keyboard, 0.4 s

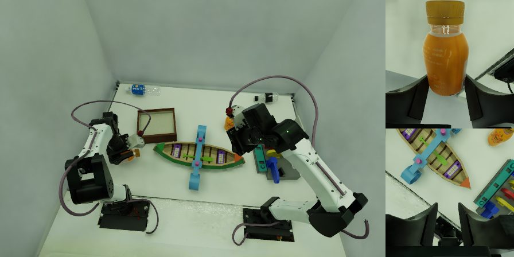R 186 669 379, -33 83 45, 81 0 59, 37. L -331 853 418, 6 100 5, 37 2 -93, 60. Camera 944, 2 83 56, 100 -2 0

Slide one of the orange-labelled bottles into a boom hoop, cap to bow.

L> d95 r9 s29 i1 e14 l5 x40
